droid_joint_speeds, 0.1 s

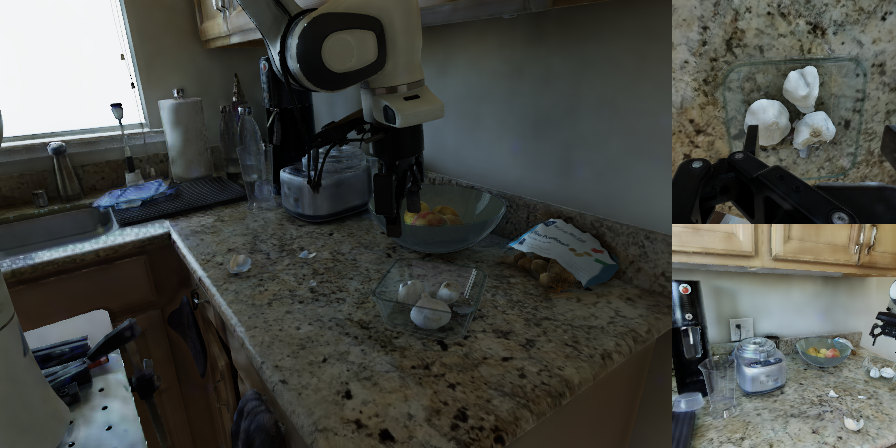R joints 32 13 -35 -132 16 149 48, 552 -34 157, 9 -1 -100, 89 45 8, 87. Camera 118 -491 405, 52 78 -36, 82 -57 -6

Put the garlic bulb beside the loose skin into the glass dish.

done
